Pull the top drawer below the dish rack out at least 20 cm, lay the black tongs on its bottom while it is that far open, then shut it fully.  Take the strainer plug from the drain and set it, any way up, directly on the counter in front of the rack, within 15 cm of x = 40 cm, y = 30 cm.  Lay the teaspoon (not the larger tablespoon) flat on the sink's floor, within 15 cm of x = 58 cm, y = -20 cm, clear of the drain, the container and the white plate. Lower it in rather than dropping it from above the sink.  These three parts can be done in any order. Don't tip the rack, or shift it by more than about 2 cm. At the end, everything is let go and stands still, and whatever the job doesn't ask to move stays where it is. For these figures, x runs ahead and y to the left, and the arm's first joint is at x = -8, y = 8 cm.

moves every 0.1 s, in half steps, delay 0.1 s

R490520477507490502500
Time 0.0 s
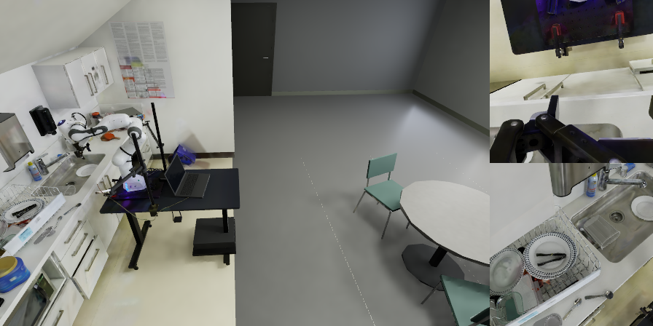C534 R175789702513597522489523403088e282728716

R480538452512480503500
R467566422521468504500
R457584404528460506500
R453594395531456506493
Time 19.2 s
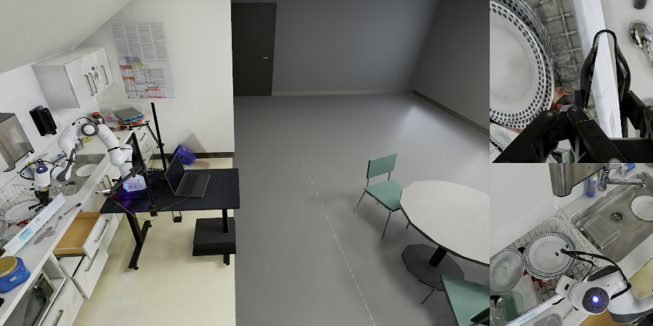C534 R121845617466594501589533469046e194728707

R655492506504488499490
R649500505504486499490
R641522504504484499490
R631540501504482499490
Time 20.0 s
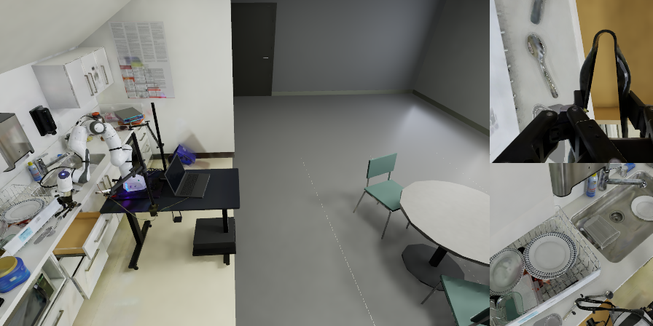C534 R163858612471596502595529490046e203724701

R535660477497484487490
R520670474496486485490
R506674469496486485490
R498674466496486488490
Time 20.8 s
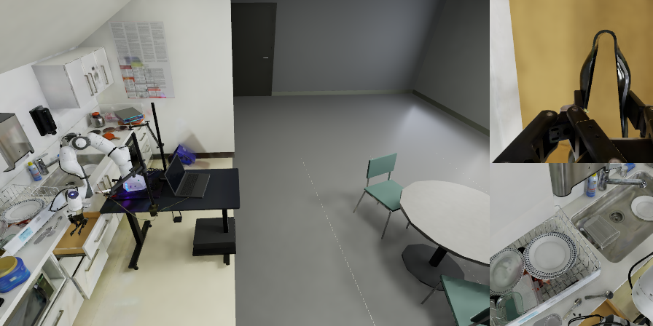C534 R169902610480598502598520506046e177752686

R493628478492500499490
R494602479492502499490
R491570479493502501490
R488550481493502501490
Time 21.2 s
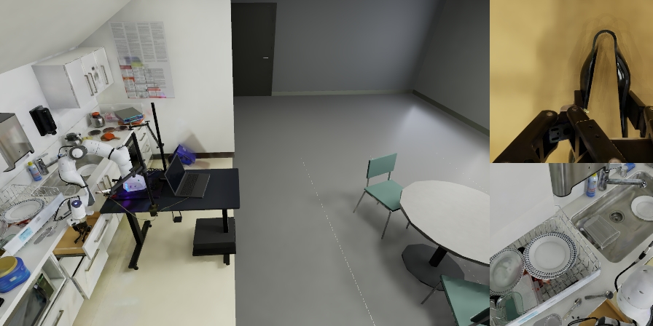C534 R170924609482598503598518506046e171768679

R489526483491502502490
R490510487491502502490
R493500491491500502490
R492496493494500502490
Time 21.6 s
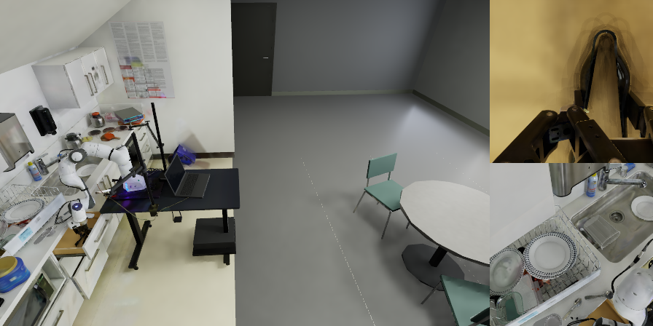C534 R169928608482598502598518506046e171773677

R493494495494500502490
R493496495494500502490
R495496497
R496494501
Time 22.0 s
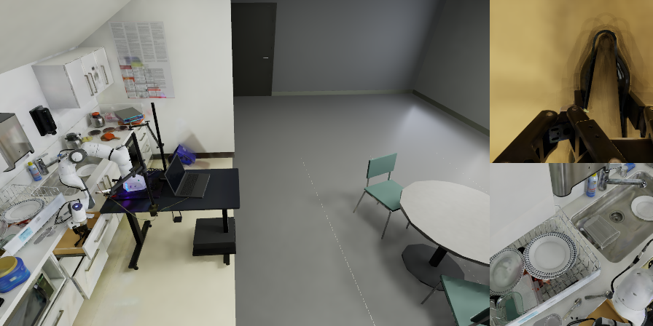C534 R169928607481598500598519505046e171773677

R497494502
R497494502
R498494501
R500494503
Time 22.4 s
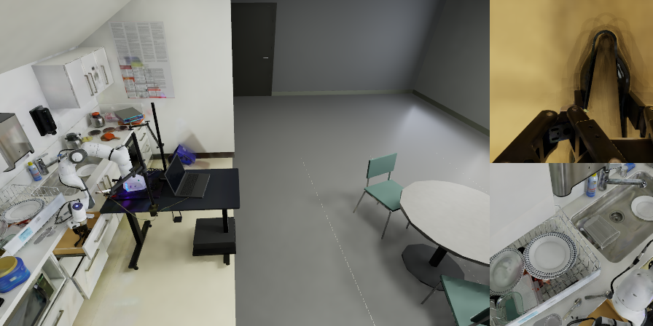C534 R168928607481598499598519505046e171773676

R501494502
R500494503
R502496503
R504498505
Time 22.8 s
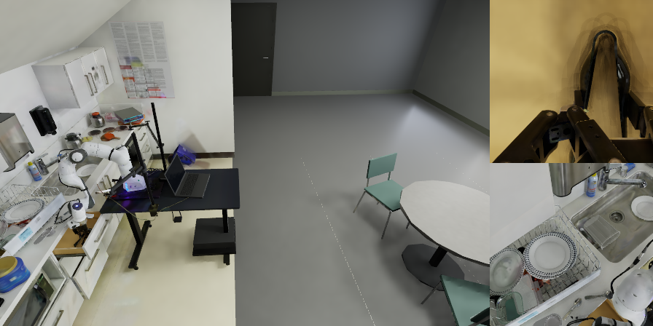C534 R168927606481598499598519505046e171772676

R504498505
R502500503
hold
hold
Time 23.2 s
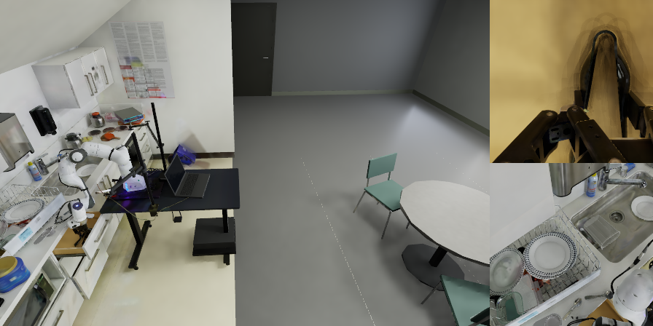C534 R168927607481598499598519506046e171772676

hold
R498500501500502500529
R498500501500502500529
R498500501500500500529
R498500501500500500522
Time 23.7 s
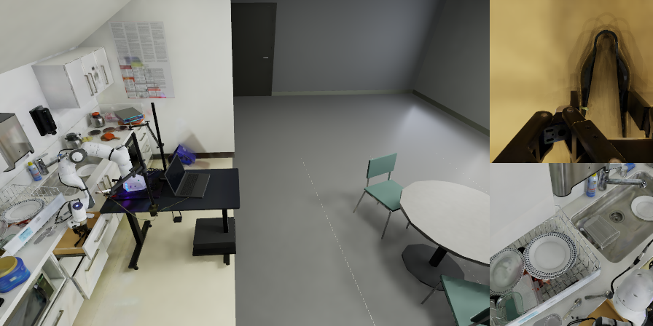C534 R168927607481598499598519505062e172772676

R502466499499500506513
R503430498500500513500
R505386493499500521500
R507352492499500528500
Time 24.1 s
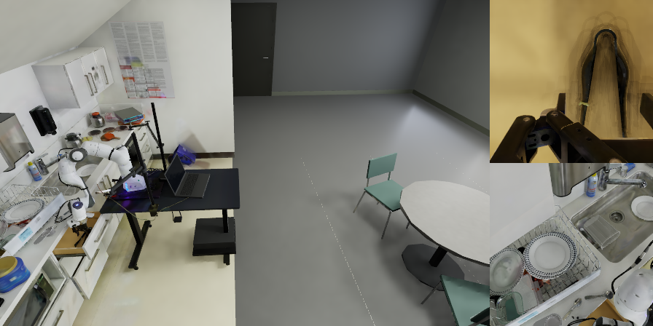C534 R169922606479598498598521504075e174766677

R520334490501498537495
R533330490502500542495
R564352481503500543482
R587374472502502544487
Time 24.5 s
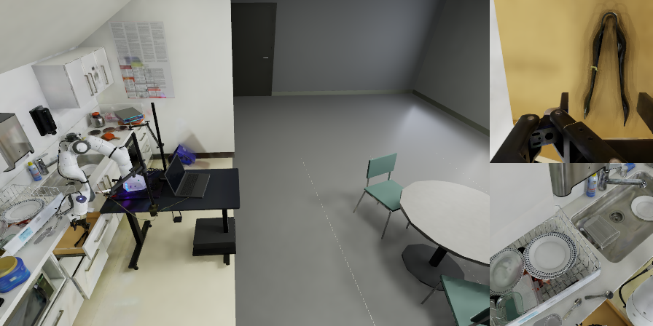C534 R173899602462593496592538505068e185751676

R613414462502502542472
R629446454503502539483
R636474449502504534467
R636490444502504532477
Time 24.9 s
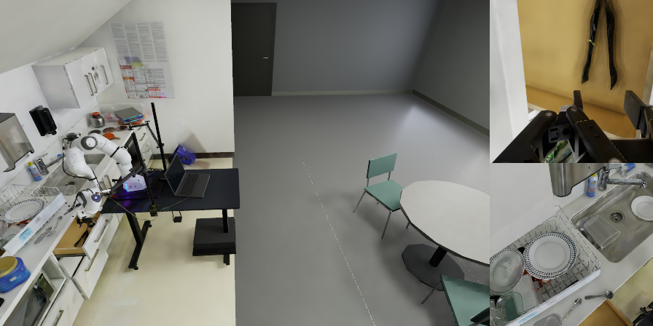C534 R191888595443582495582557505038e200743669

R633514436501506530470
R631538430502506529480
R608588433504508530477
R585628440505508532482
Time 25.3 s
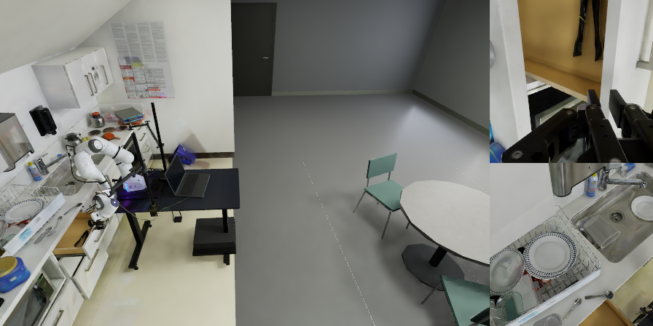C534 R211886586430570491570571504008e214750656

R548668454506510531492
R519690462506508531500
R481692466505508529500
R455686469505506529500
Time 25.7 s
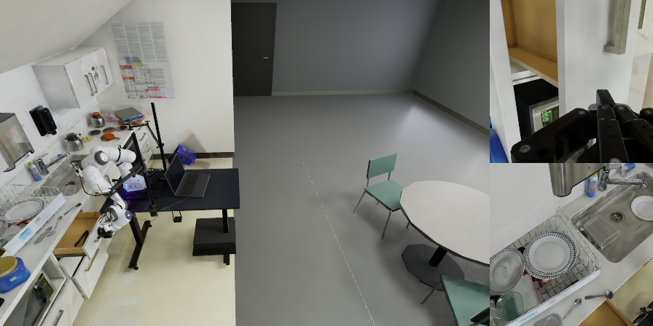C534 R217906581419559493559581503000e224770643

R418646473505506522500
R391608479502506516500
R372566483503506510500
R362540486504504505500
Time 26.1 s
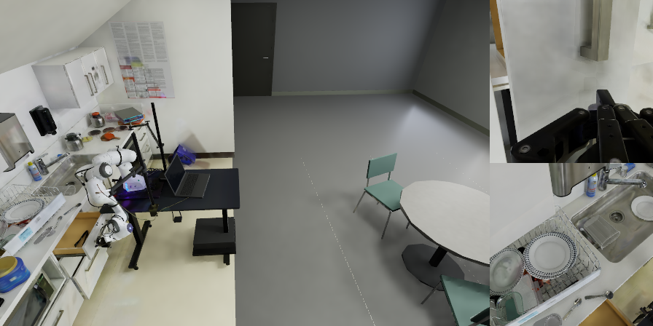C534 R203921578413549494549587502000e226787639

R365532490506504498500
R344528493506502498500
R335526495509500498500
R335524497509500498500
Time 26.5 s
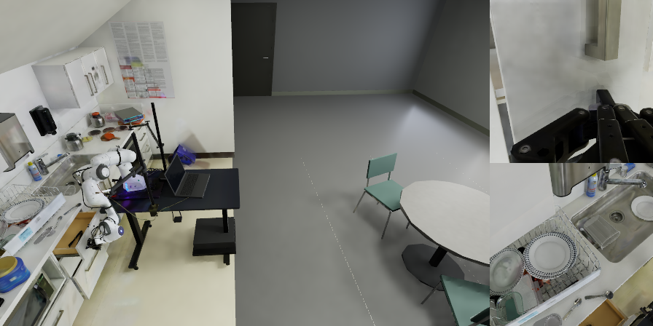C534 R185922576413549494549587499000e219789640

R339522499509498498500
R348522500508498497500
R363522501508498497500
R376522501508498497500
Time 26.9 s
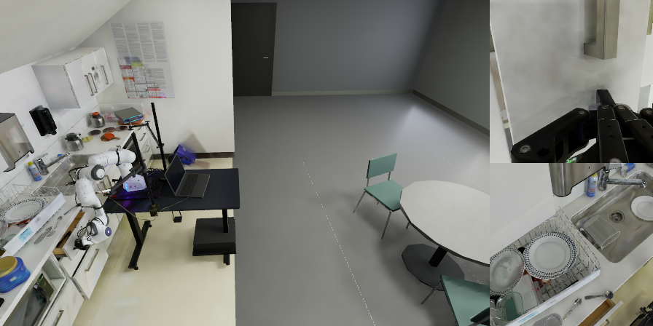C534 R164923575413549495549587499000e211789642

R399522501509498498500
R417524502509498498500
R437526501509498498500
R452530500508498497500
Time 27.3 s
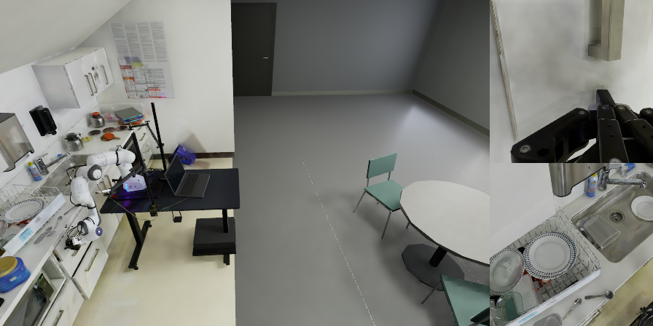C534 R148921575413549495549587500000e205790644

R463534501508498497500
R468534502508498497500
R470536501507498499500
R470536501507496499500
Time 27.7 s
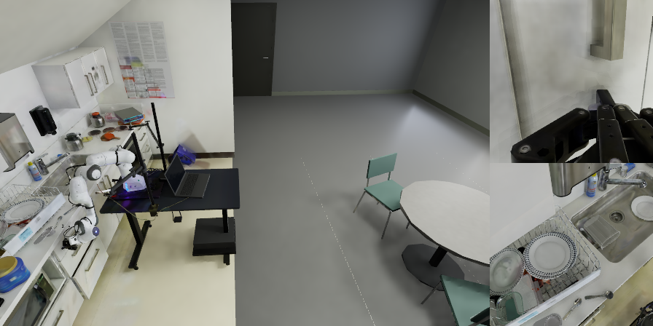C534 R145921574413549496549587499000e203790645

R473536501507496499500
R478536502506496498500
R482534504508498497500
R485534504508498497500
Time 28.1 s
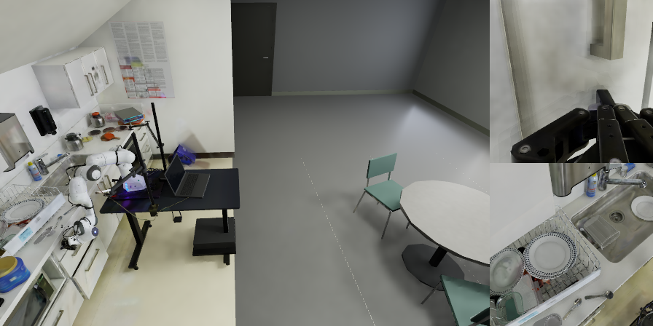C534 R143921574413549495549587500000e203791645

R488534504508498497500
R488534504508498497500
R488532504506498498500
R491526505
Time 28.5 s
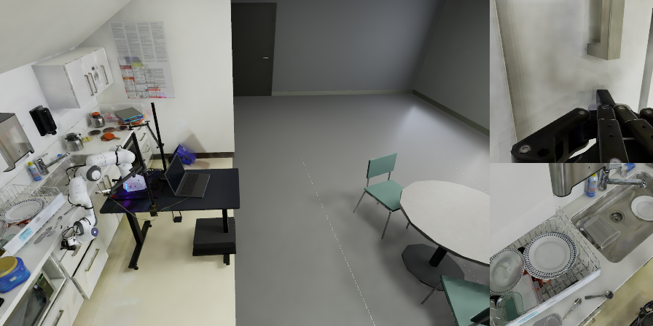C534 R142923574413549495549587502000e203792645

R494516502
R496506501
R496496498
R496492501
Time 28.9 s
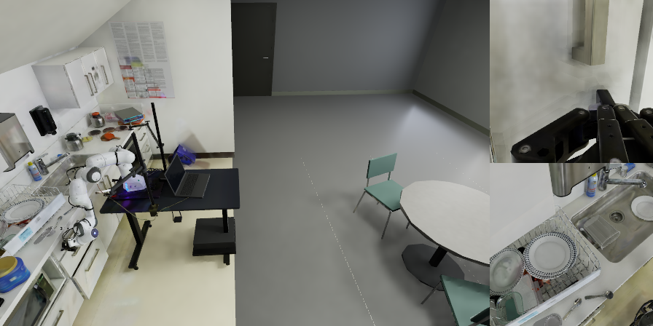C534 R142926574414550495550586504000e202794645

R496492501
R496492501
R496492501
R496492501
R496492501
R496492501
R496492501
R522476508499502493500
R549460517502500486500
R578440528503500478514
R606422541505500471507
R613394556506500465510
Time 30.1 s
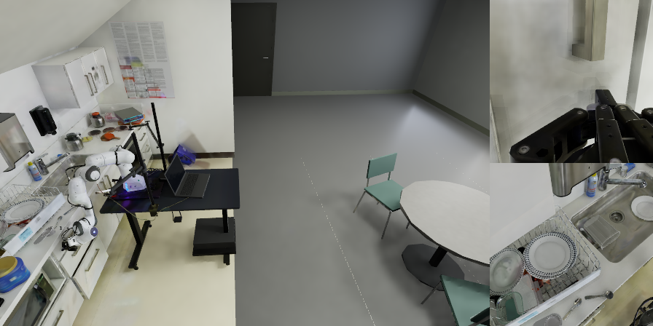C534 R145925574416554495554584503007e201791646

R610374571509500463500
R584352587507500461509
R562340599509500460505
R544334608509500460508
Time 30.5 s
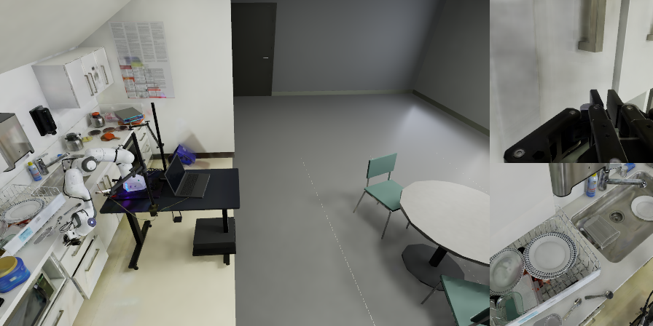C534 R156908578429570495570572505017e197769654

R536332614510498461500
R526338617509498460507
R520344619509496460500
R501360621509496457507
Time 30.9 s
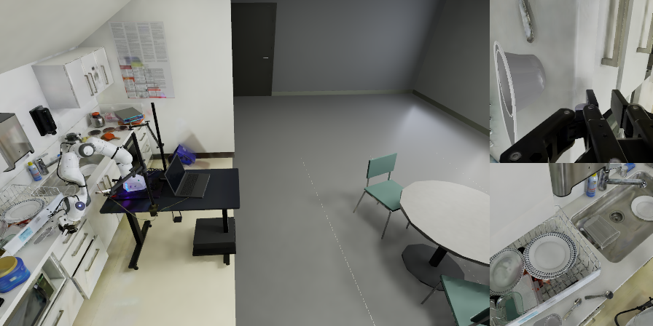C534 R153887587444583496583556509025e194748670

R484372622510494454500
R462400619508494453500
R445424612508492453500
R435470599507492457500
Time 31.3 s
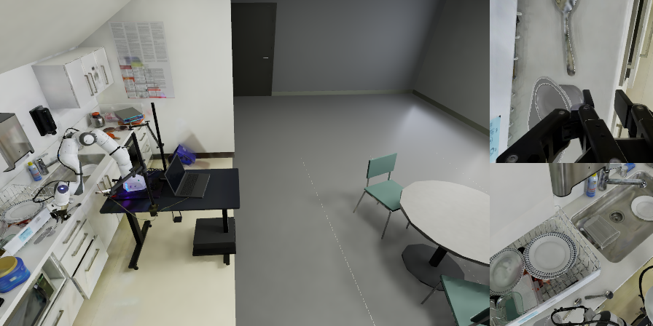C534 R141870601465594498593535513028e192736687

R434508585505492461500
R458548556502494470500
R478576527501496479500
R510568500500498484500
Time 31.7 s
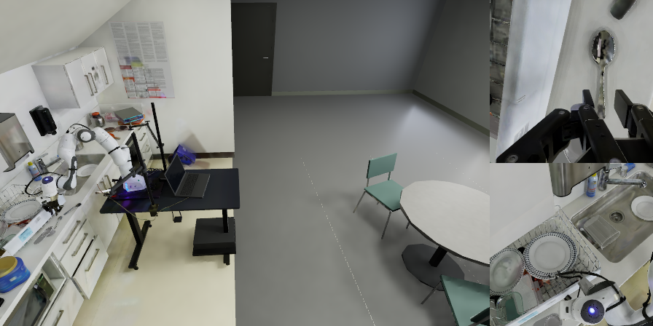C534 R127870614477597499596523516028e187736696

R530550486500498487500
R533524484499500493500
R531506488
R532500492
